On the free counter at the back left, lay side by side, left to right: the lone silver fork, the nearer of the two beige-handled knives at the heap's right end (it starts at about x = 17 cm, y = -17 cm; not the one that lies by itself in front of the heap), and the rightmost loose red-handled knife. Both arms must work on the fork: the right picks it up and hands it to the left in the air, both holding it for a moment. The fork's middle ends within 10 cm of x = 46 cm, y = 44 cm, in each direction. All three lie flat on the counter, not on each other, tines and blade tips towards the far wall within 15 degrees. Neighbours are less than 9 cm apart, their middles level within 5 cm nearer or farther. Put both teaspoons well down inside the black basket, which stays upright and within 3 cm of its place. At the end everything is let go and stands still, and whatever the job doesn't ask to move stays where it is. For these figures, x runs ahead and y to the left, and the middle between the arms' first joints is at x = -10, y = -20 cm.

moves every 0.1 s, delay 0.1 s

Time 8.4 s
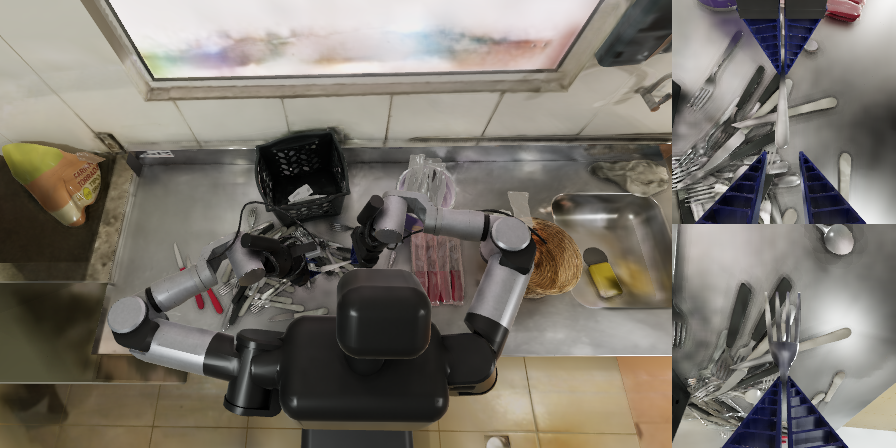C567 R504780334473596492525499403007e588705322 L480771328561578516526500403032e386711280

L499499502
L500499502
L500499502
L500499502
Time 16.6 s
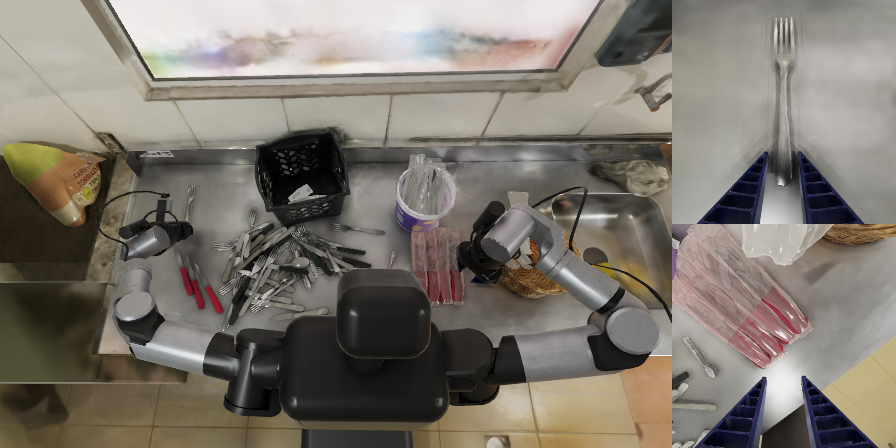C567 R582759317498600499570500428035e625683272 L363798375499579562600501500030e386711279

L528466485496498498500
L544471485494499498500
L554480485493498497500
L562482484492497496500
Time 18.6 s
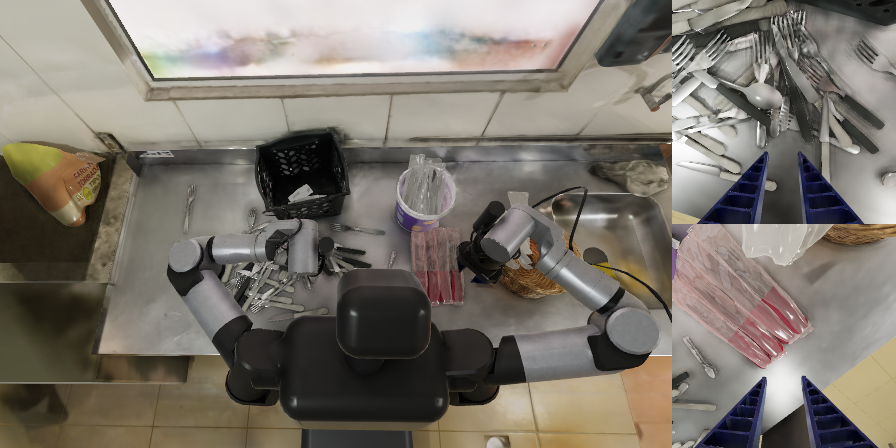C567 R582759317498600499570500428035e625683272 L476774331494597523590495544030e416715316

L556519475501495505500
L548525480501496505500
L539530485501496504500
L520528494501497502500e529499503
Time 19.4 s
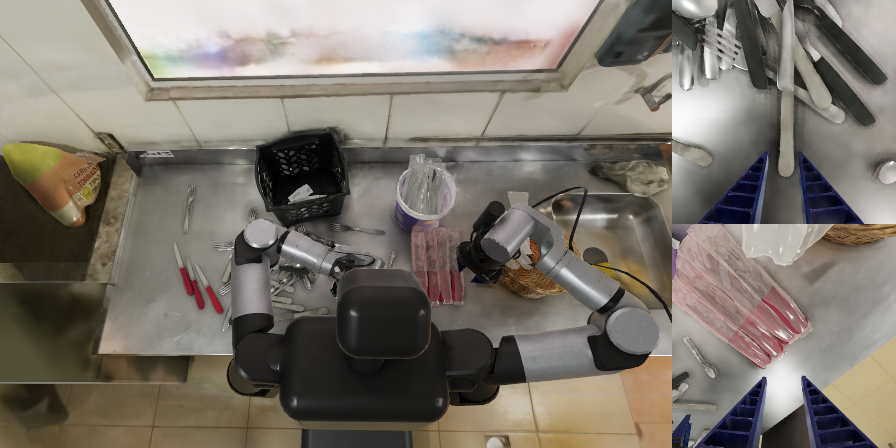C567 R582759317498600499570500428035e625683272 L501792320485596523585501553030e448718326

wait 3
L500507504
L500515506
L497519504e501495501
L497518503e502492501
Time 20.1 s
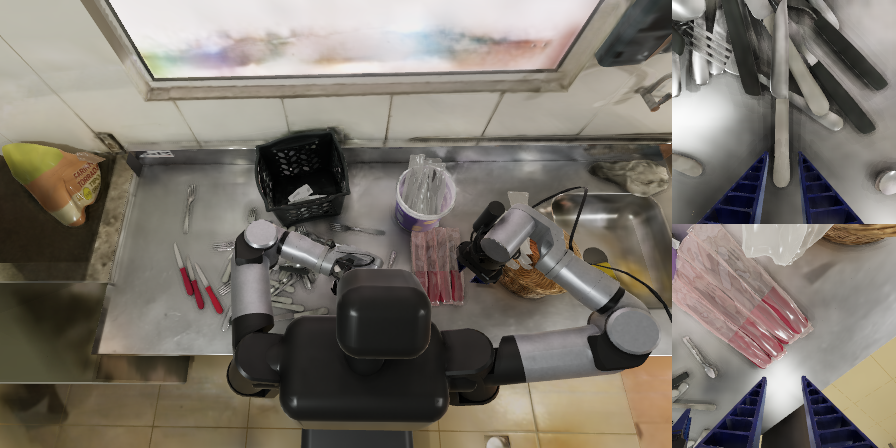C567 R582759317498600499570500428035e625683272 L501796322486596524585500552030e448719326

L496513505
L498510503
L499506501500500501470
L500502500500500501470e502496501
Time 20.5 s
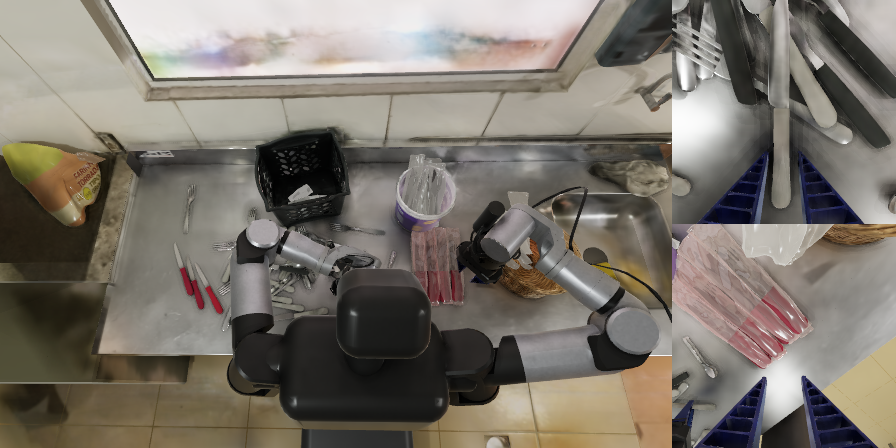C567 R582759317498600499570500428035e625683272 L500801324485596524585500552023e448718326

L500501499500501500484e501495501
L500500499500500500487
L500500499499500500487
L500500499499500500487
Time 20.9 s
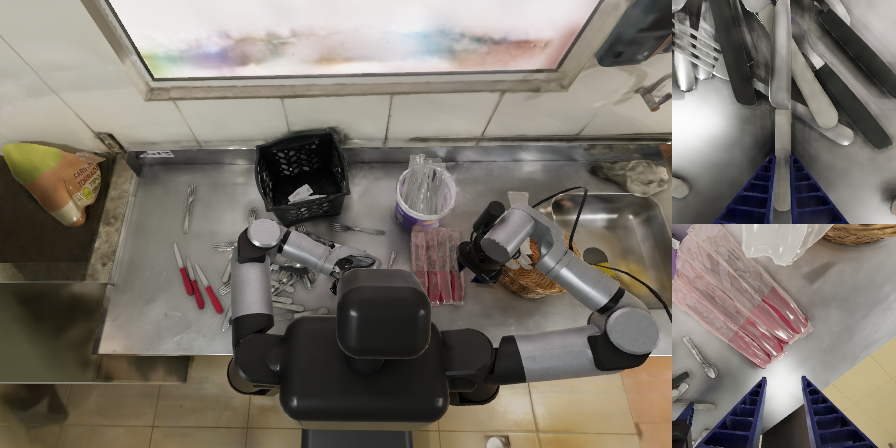C567 R582759317498600499570500428035e625683272 L500801324485596524585501552014e449717327

hold
hold
hold
hold
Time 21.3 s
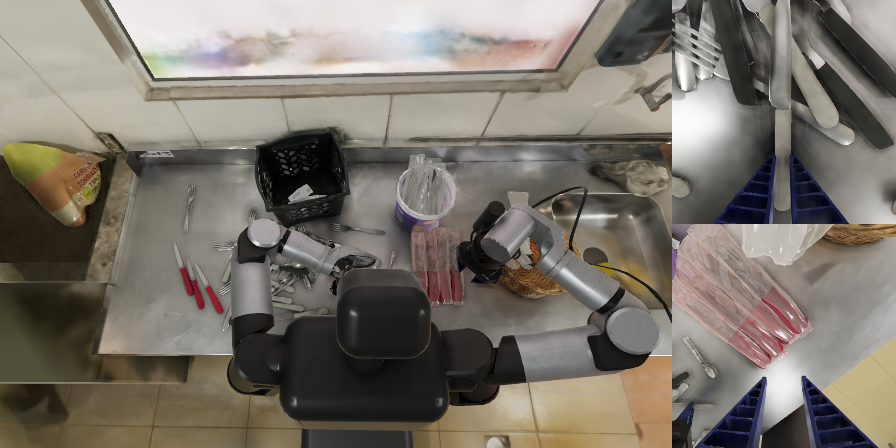C567 R582759317498600499570500428035e625683272 L500801323485596524585501552014e449717327

hold
hold
hold
L500491501
L500482501
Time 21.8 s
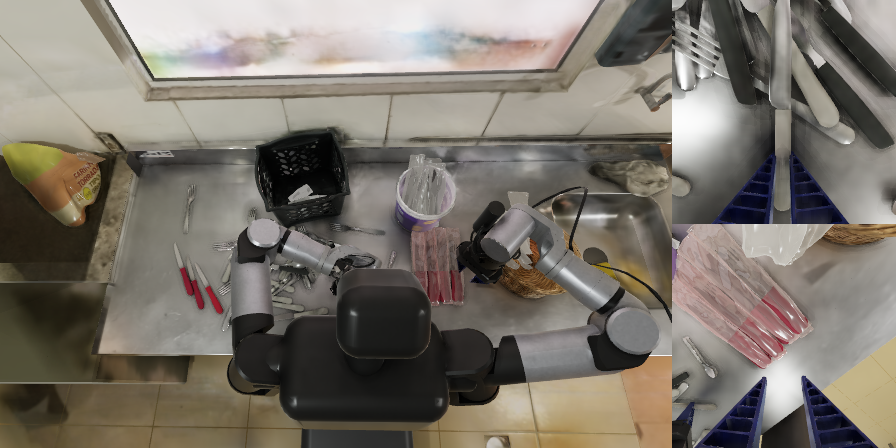C567 R582759317498600499570500428035e625683272 L500800323485596523585501552014e448716327

L494466501
L487456500
L466469501499502500490e461470495
L446487500497503499490e440478486
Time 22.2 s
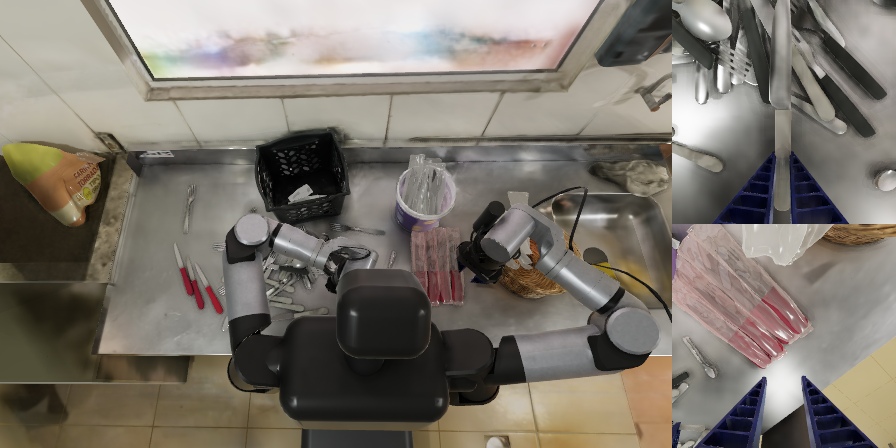C567 R582759317498600499570500428035e625683272 L495788323485596522585501552014e441709326

L435496498496502500490
L437499495495502500490
L438499496495502500490
L437499498495502500490
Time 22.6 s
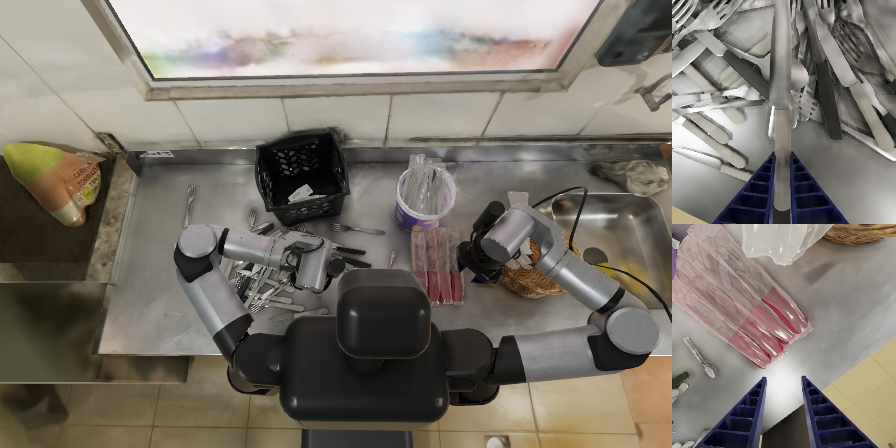C567 R582759317498600499570500428035e625683272 L469785323486598517587504549014e415701315

L437499503496502500490e448493448
L438499507497503500490e457493446
L439501514498504500490
L440501519498504500490
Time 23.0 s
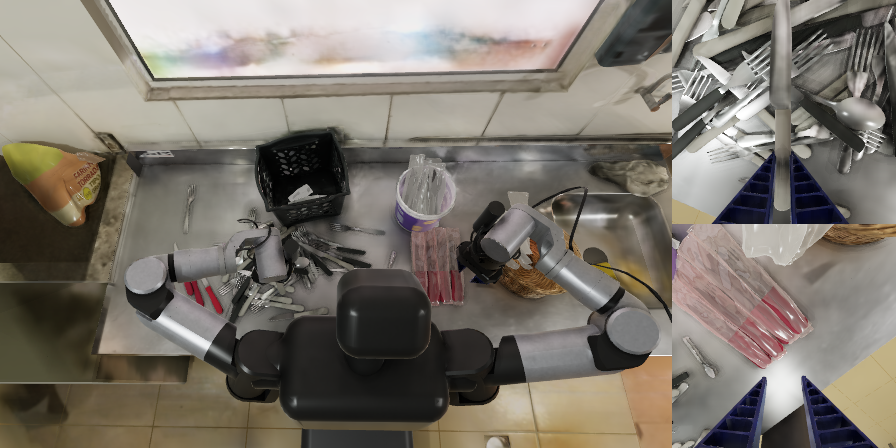C567 R582759317498600499570500428035e625683272 L443785326487598512590507542014e394697295

L441502525499505500490
L442503530500506500490
L446504535501507501490
L449504539502507501490
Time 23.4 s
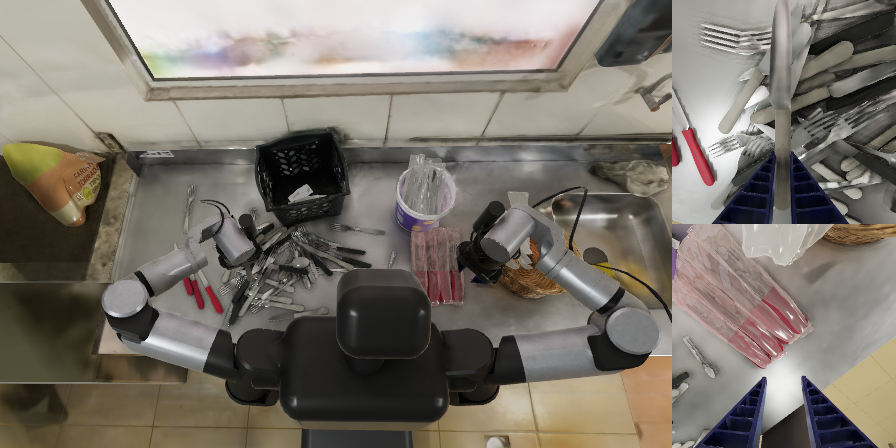C567 R582759317498600499570500428035e625683272 L420785338489599513595507532014e389693284

L452505542502508500490
L452505544503509500490
L453505545503509501490e503521515
L453505545503508501490e506526520
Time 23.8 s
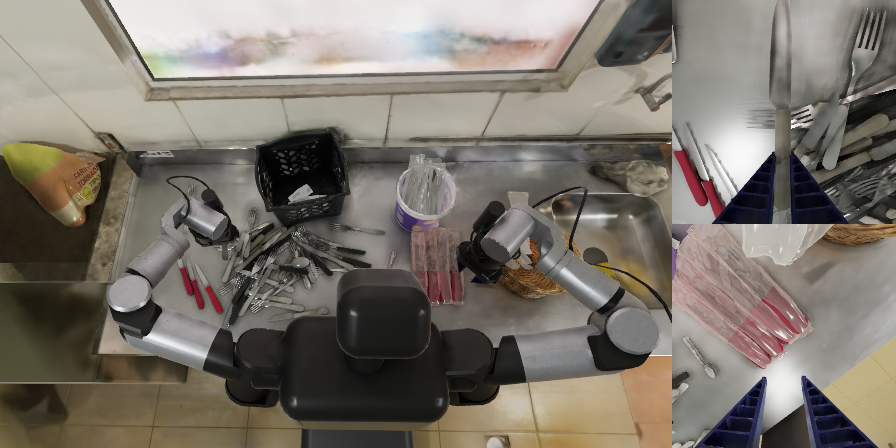C567 R582759317498600499570500428035e625683272 L401787356491598518598506516014e390697287

L457505544503508500490
L456504542503508500490
L464507536503506500490
L469510530502504500490
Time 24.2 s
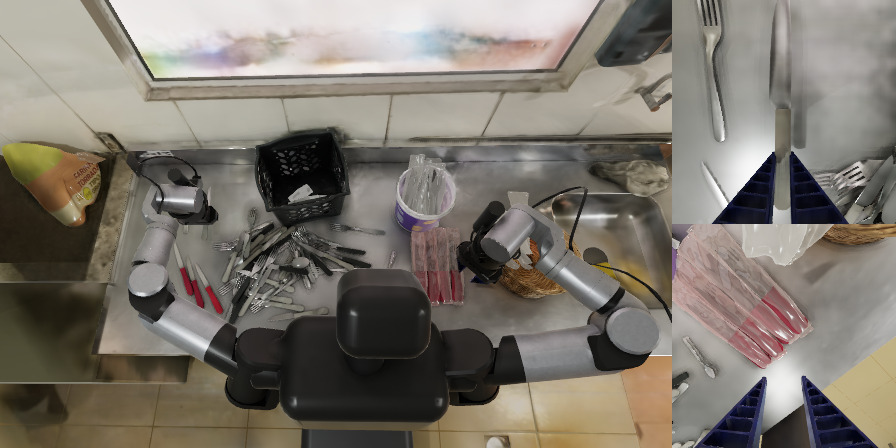C567 R582759317498600499570500428035e625683272 L383789373494597523600506502014e394707297

L484519517
L494525505
L498522500
L500517499
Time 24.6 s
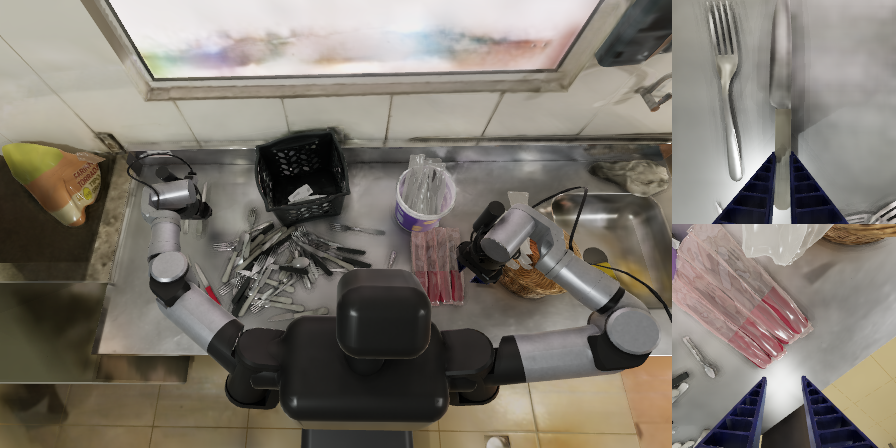C567 R582759317498600499570500428035e625683272 L378797380494597525600506499014e401714305

L500508499500500500514
L500503499500500500513
L500500500500500500510
hold
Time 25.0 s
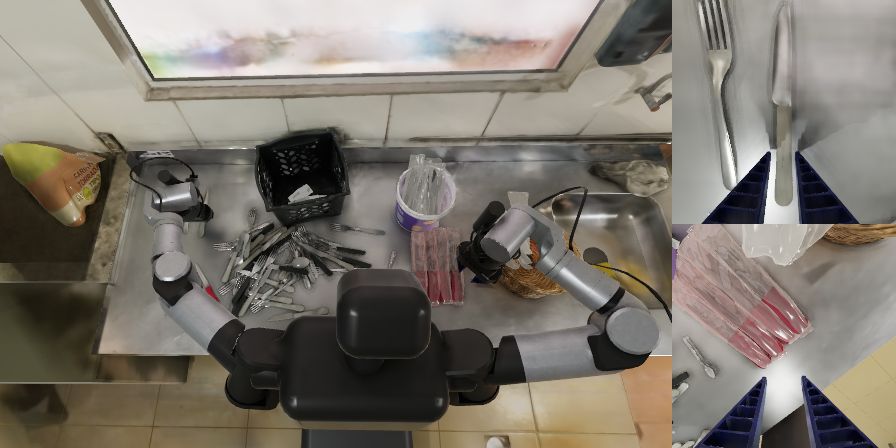C567 R582759317498600499570500428035e625683272 L377800380494597525600506499026e402716305

hold
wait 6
L500491497
L500482494
L503475482501497500500
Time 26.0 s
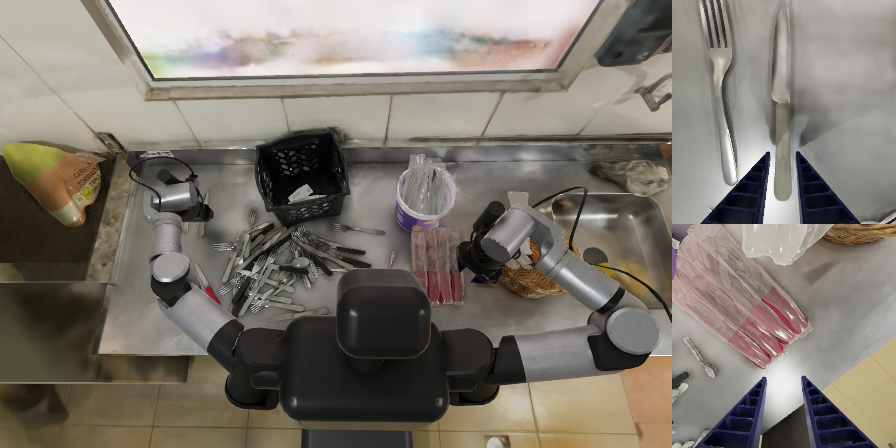C567 R582759317498600499570500428035e625683272 L377798379494597524600506499026e400714303

L508473472502495500500
L511483459501494500500
L517492452502491499500
L519496443502489500500
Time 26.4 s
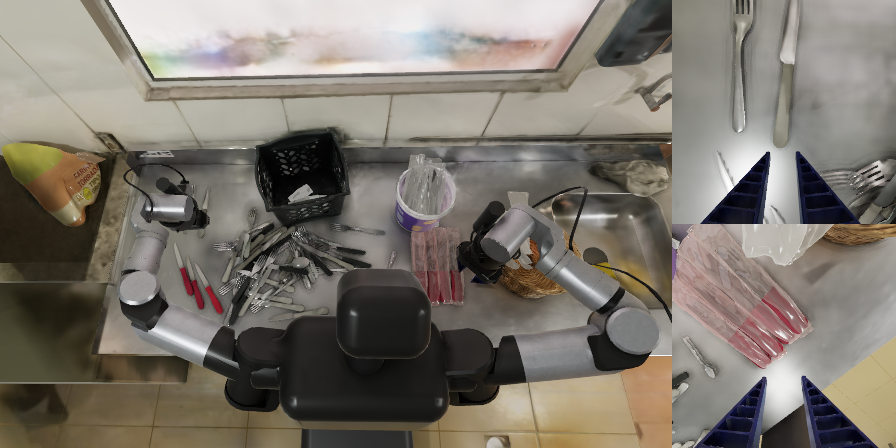C567 R582759317498600499570500428035e625683272 L380788366492596527599505512026e390702288

L520497437501488500500
L522498436501488499500
L521497435502487499500
L521496435502487499500
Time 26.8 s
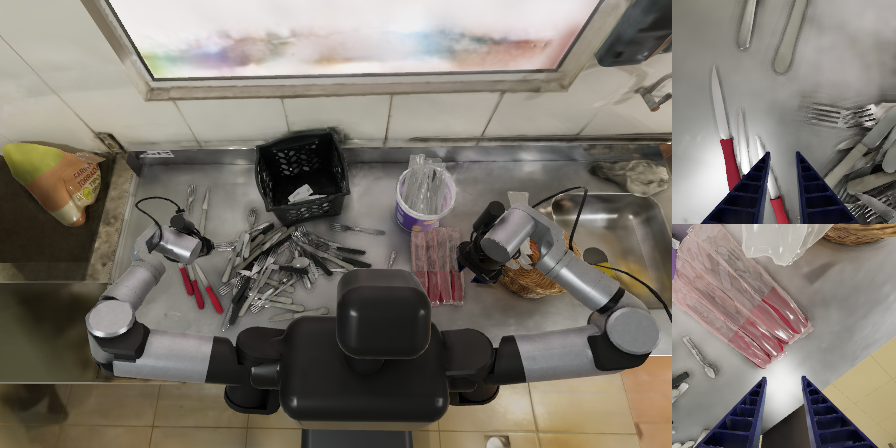C567 R582759317498600499570500428035e625683272 L386786342486595529594504533026e387685268

L521496434501487499500
L518504443501488499500e520463482
L516512450501489499500e516474492
L509519472500495499500
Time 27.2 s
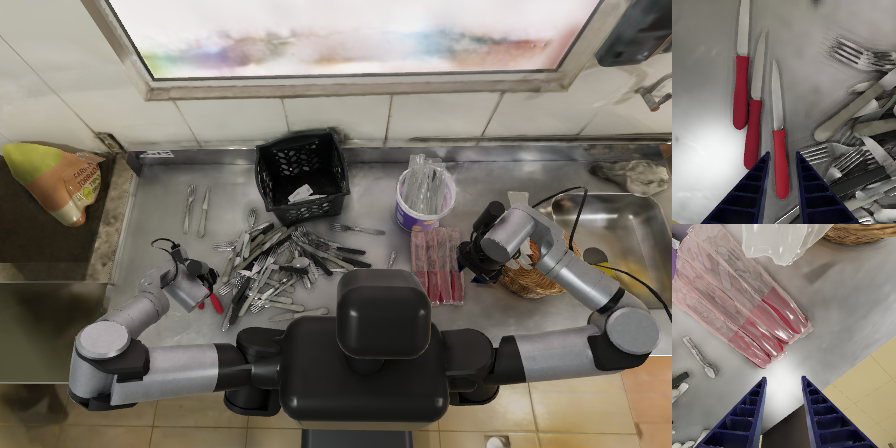C567 R582759317498600499570500428035e625683272 L392785318481593530586501551026e392671257

L502522492
L500513501
L499504499
hold
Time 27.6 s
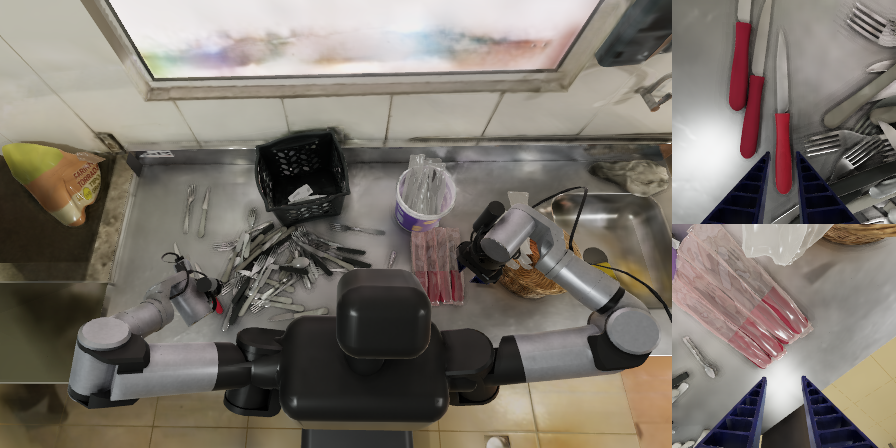C567 R582759317498600499570500428035e625683272 L393791314481594529585500553026e392672258

hold
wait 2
L498508503
L495516508
L495519507
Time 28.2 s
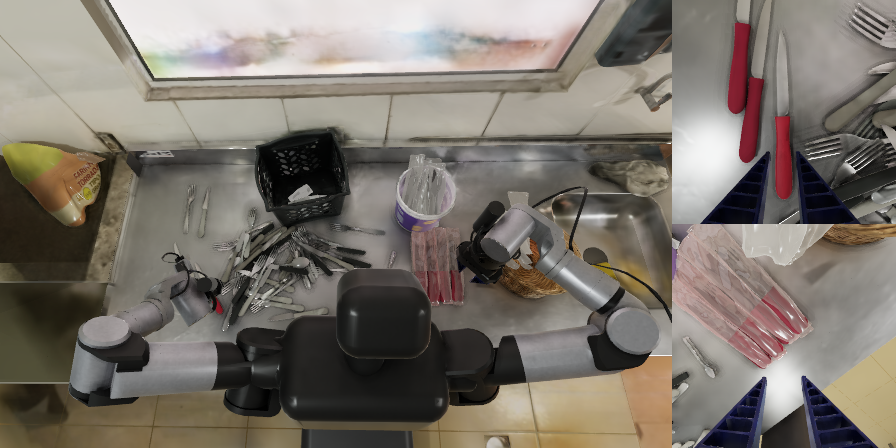C567 R582759317498600499570500428035e625683272 L393794315481594530585500553026e391674259

L495518506
L496514504
L496510503
L497505501499499500474
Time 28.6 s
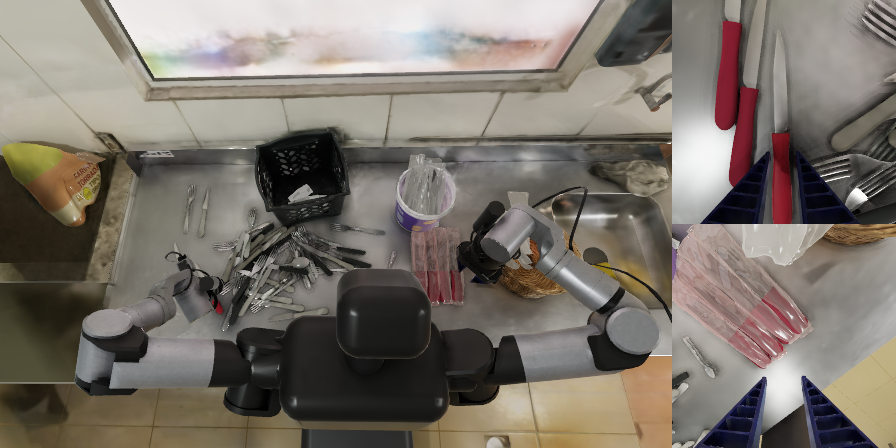C567 R582759317498600499570500428035e625683272 L391800318481594530585500553026e388680263

L499502500499499500474
L500500500500500500483
L500500500500500500483
L500500500500500500483
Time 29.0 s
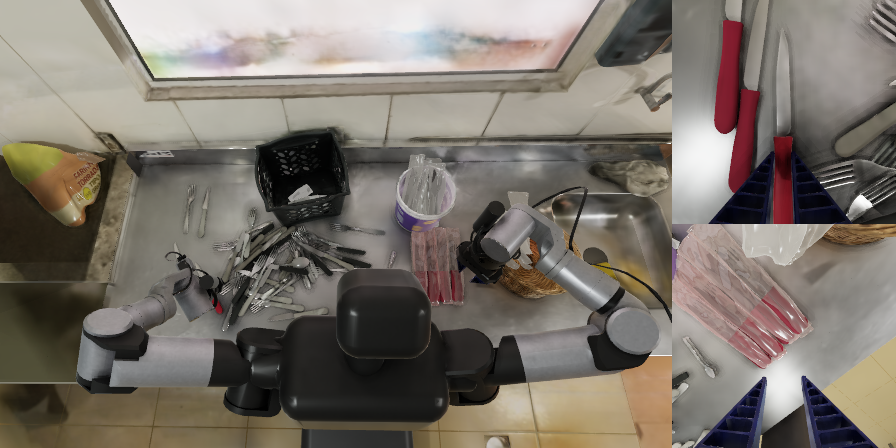C567 R582759317498600499570500428035e625683272 L391801318481594529584501554018e388681263

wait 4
L500491500
L500482500
L501472517501504500490
L502468531501507500490
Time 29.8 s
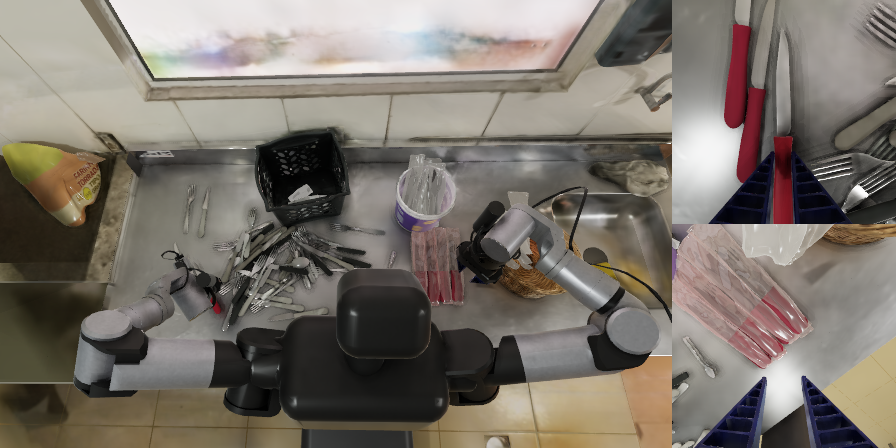C567 R582759317498600499570500428035e625683272 L391797318481594528585501553018e388679262

L499478552502511501490
L498492564502514501490
L500497569502514500490
L499496569502513500490
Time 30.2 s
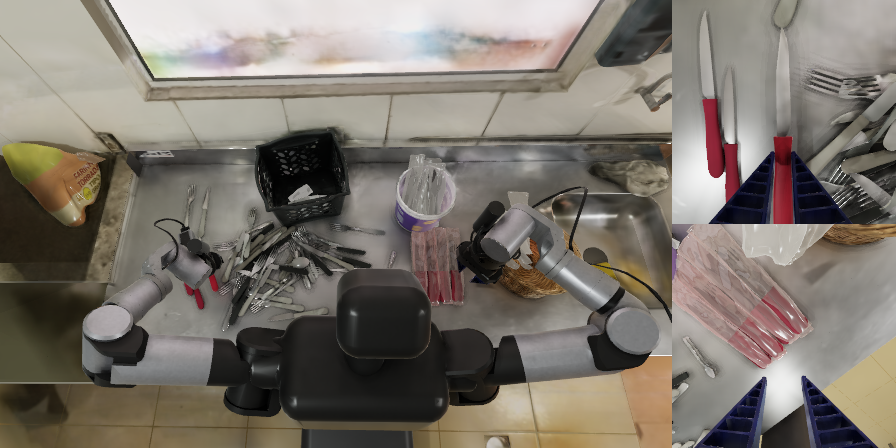C567 R582759317498600499570500428035e625683272 L391791338486594530593502537018e387685268

L499495569502513499490
L499495568502514499490
L498495568502513500490e511549542
L499496568502513500490e520547547
